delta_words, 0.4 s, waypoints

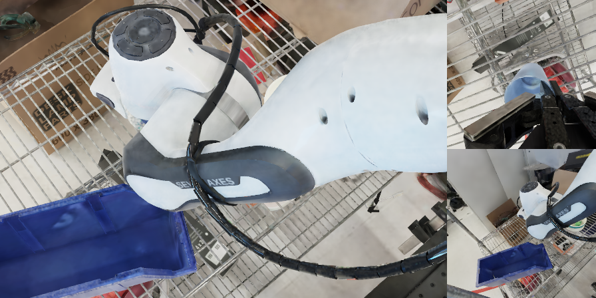R -94 794 384, -3 100 8, 26 9 -96, 5. Camera 864, 0 90 44, 100 0 0

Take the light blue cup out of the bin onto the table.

R left 2 down 15 away 3 tipaway 1 close 5
